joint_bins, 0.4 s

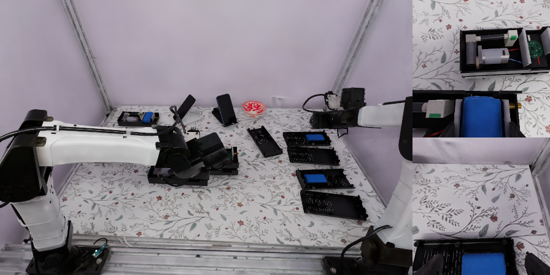R joints -6 110 72 -2 -6 -5, 523 -437 107, 77 2 -64, 3 -100 1, 81. L joints -68 104 83 -51 -35 -62, 233 62 143, 64 -3 -77, -3 -100 2, 50. Camera -186 2 643, 74 4 -67, 4 -100 -1

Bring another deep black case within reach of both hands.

128 128 128 128 128 128 216 117 143 117 145 126 115 117
